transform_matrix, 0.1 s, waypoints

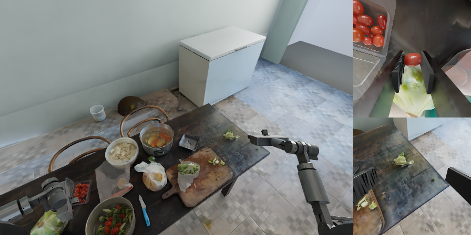R 711 -500 265, 73 1 -68, 1 -100 -1, 96. L 344 570 95, -6 12 -99, -86 -51 -1, 21. Base. Camera 61 -1 1091, 71 0 -71, 0 -100 0
right matrix: 0.681 0.006 0.732 0.711 0.000 -1.000 0.008 -0.500 0.732 -0.006 -0.681 0.265; gripper: 0.096
left matrix: 0.503 -0.862 -0.060 0.344 -0.853 -0.507 0.123 0.570 -0.136 -0.011 -0.991 0.095; gripper: 0.021
base: 0.000 0.000 0.000

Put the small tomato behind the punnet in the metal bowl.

left matrix: 0.519 -0.853 -0.057 0.344 -0.844 -0.522 0.121 0.558 -0.133 -0.015 -0.991 0.119; gripper: 0.020
